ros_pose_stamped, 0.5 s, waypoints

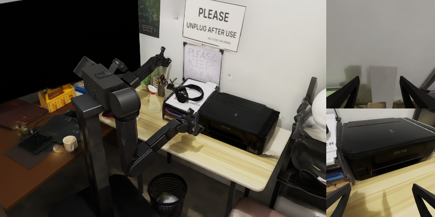R 443 -238 178, 94 -2 -35, -2 -100 2, 99. L 696 396 278, 90 33 -28, 32 -94 -6, 63. Camera -548 -1258 1255, 49 67 -56, 81 -59 0
right_pose: {position: {x: 0.4428, y: -0.2382, z: 0.1778}, orientation: {x: 0.822, y: 0.000, z: 0.569, w: 0.014}}
right_gripper: {position: 0.0990}
left_pose: {position: {x: 0.6957, y: 0.3957, z: 0.2780}, orientation: {x: -0.792, y: -0.114, z: -0.587, w: 0.123}}
left_gripper: {position: 0.0634}

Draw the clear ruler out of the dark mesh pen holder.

right_pose: {position: {x: 0.4428, y: -0.2381, z: 0.1781}, orientation: {x: 0.822, y: 0.001, z: 0.570, w: 0.014}}
left_pose: {position: {x: 0.7040, y: 0.3940, z: 0.2675}, orientation: {x: -0.796, y: -0.112, z: -0.582, w: 0.121}}
left_gripper: {position: 0.0446}
